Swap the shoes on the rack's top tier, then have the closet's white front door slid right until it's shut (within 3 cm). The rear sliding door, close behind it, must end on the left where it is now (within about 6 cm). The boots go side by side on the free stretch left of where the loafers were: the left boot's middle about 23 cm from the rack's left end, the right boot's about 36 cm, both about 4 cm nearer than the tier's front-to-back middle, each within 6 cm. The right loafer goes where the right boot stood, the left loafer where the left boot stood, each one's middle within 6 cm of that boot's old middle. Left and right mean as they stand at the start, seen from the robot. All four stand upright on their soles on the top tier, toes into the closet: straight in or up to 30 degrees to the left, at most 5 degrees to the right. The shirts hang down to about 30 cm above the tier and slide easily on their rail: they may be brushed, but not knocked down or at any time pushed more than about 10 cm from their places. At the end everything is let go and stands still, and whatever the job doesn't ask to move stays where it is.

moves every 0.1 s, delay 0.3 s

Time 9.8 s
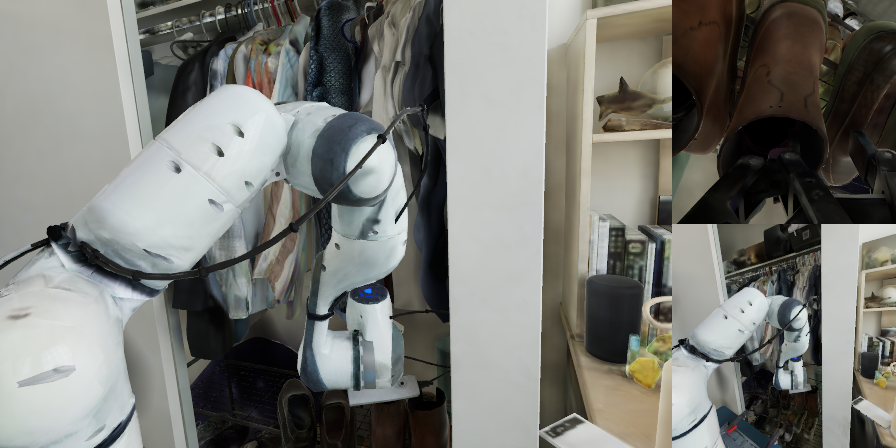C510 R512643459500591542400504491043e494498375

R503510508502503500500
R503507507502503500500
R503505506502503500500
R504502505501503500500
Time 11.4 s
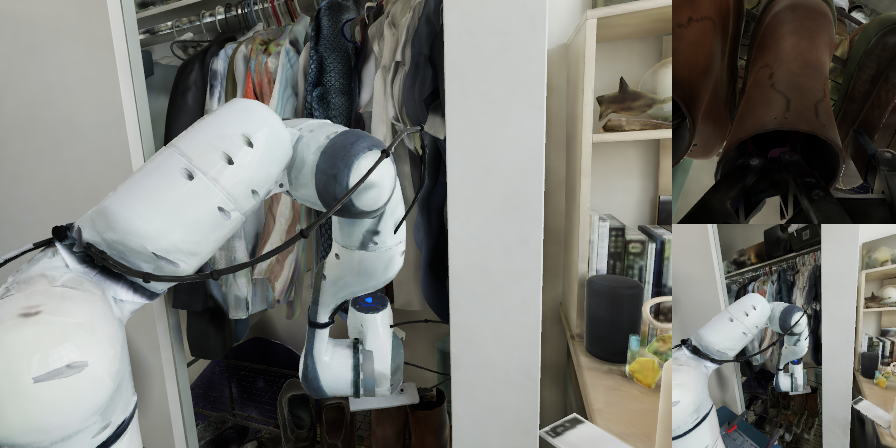C510 R513647462501590543400503494043e494502379

R499500500500500500460
R500500499500500500471
R500500499500500500481
R500500499500500500491
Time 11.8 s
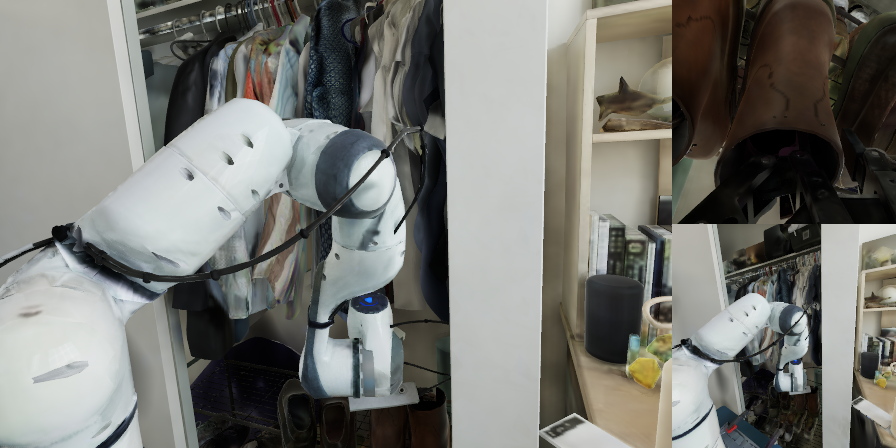C510 R513647462501590543400503494025e494502379

R497500500500499500494
R497500500500499500494
R497500500500499500494
R497500500
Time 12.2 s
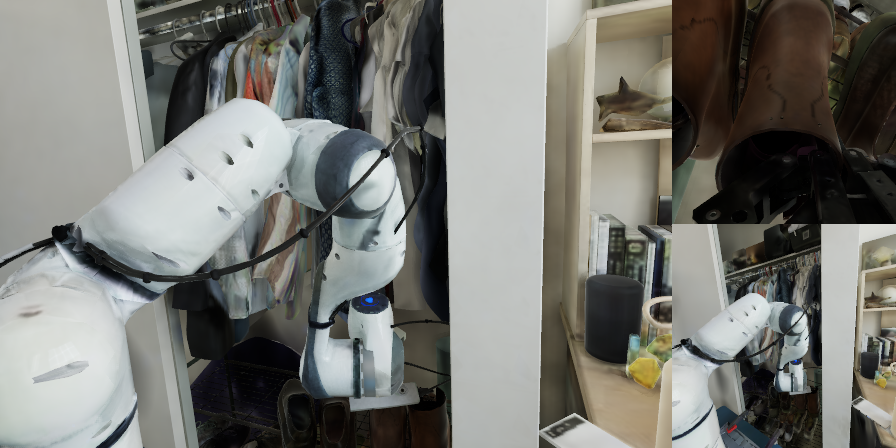C510 R514647462501590543400503495007e494502379

R498500500
R498500500
R498500500
R494484503502498500494
R490468507505497500494
R488452501506496500494
R490437493506496500494
R498421477506498499494
R506432475504499497494
R507429464501500497494
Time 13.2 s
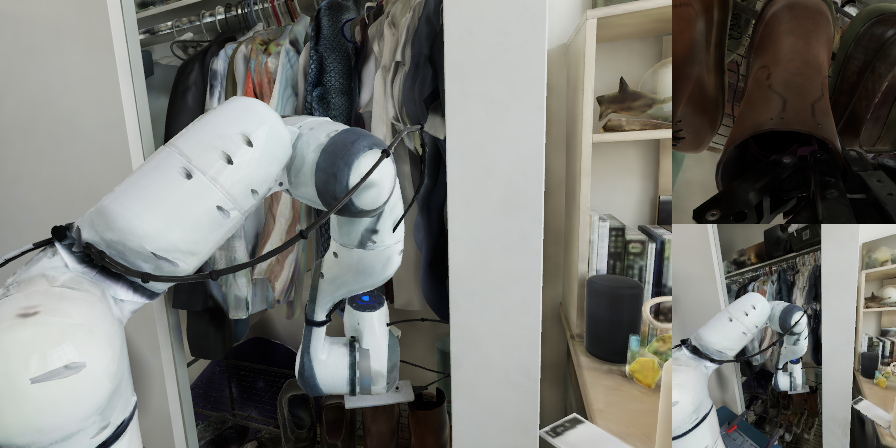C510 R509644464498589545400502493007e494500377

R503427459500500497494
R499419456500499497494
R502434464500499496494
R499442466500499495494
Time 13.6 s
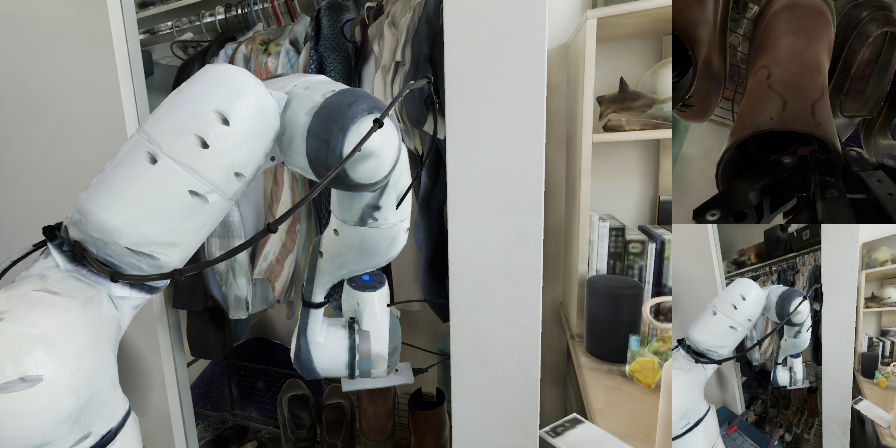C510 R508629459497587549400501492007e494490364

R493449470500498496494
R478455483500497497494
R470459491501497497494
R478470495500498496494
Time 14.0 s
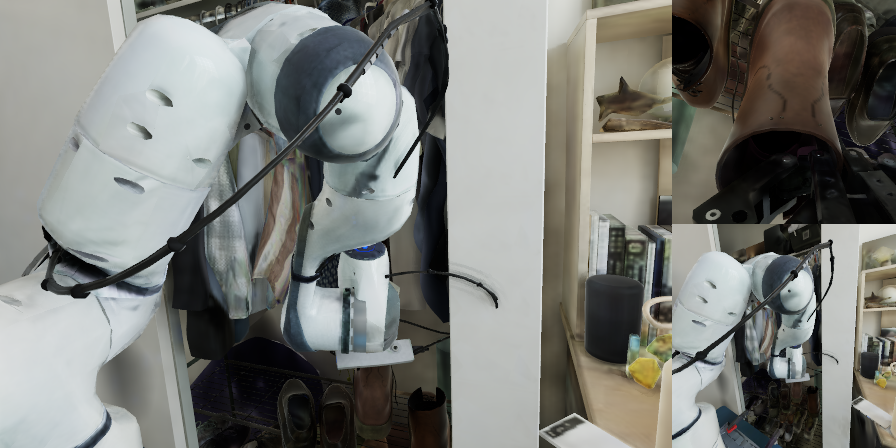C510 R507615451496587549400500492007e493481346

R476478502500498497494
R475482507500499497494
R472483512500499498494
R480484513
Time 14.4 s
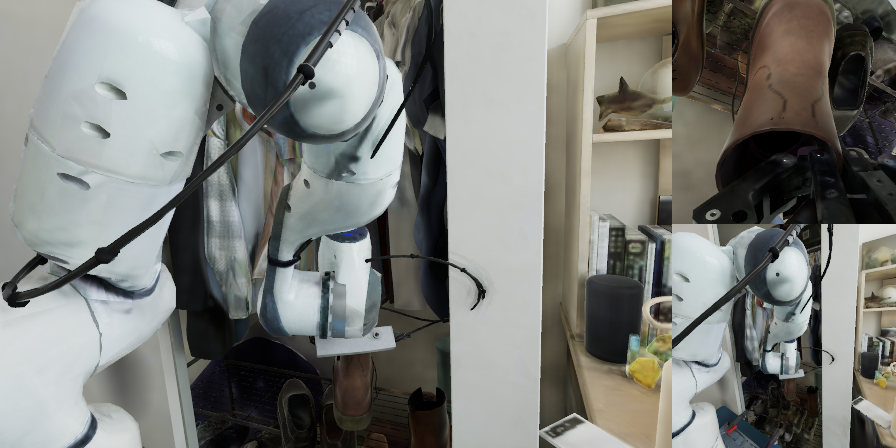C510 R495606447491587549401498486007e488476337

R478482516502500497494
R477481518503500497494
R473481520504500497494
R481482517503501497494
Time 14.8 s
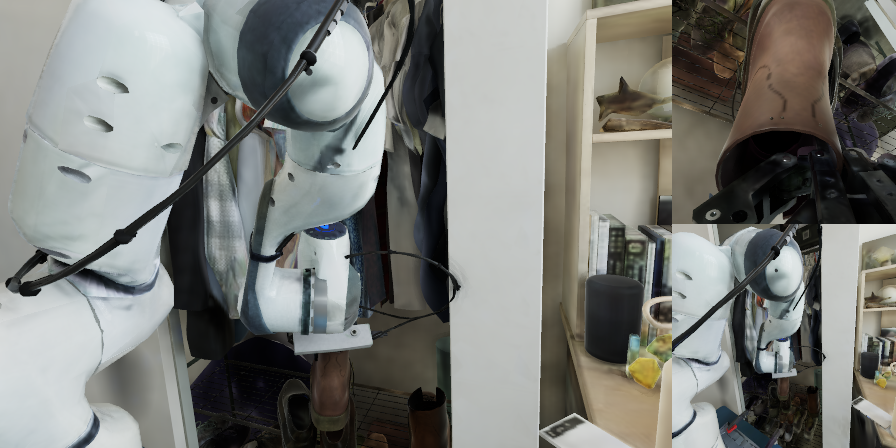C510 R483606449487588547402495482007e486473341

R480483518503501497494
R479483520503501497494
R475483523504501497494
R482483520504502497494
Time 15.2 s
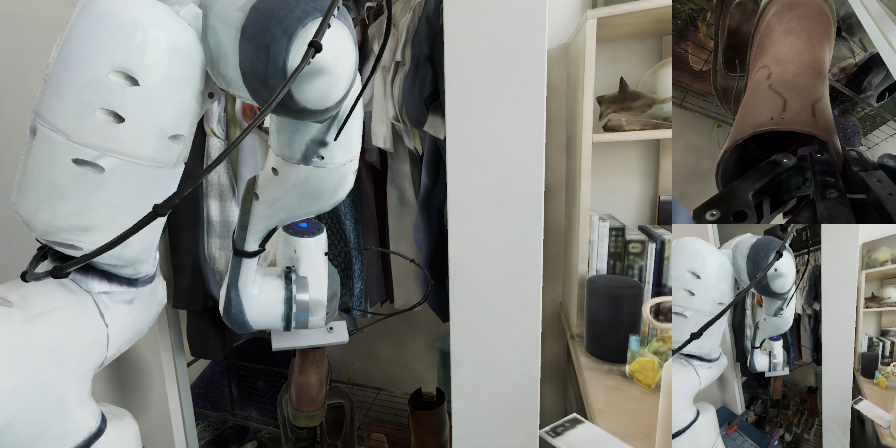C510 R471605452484587546403493478007e482471348

R481483523504502497494
R481483526504503496494
R477483529505503496494
R483482527505503496494
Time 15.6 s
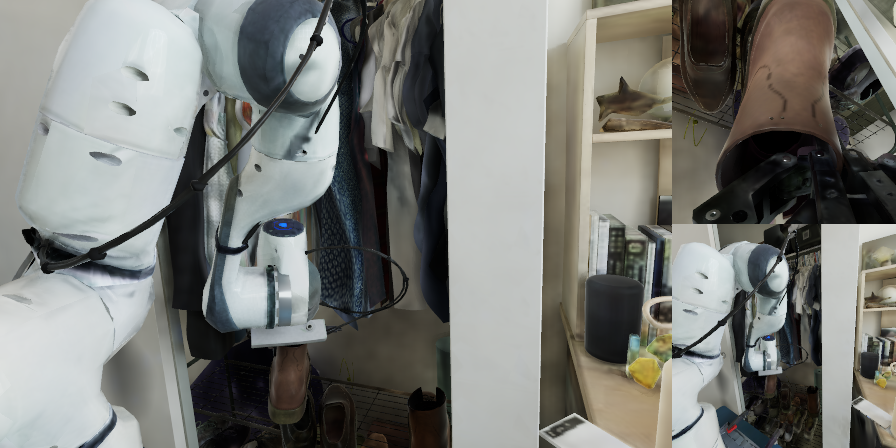C510 R460606456481587545403491476007e477469356

R482480531505503495494
R482480535505504495494
R480481539505505495494
R486479536506504495494
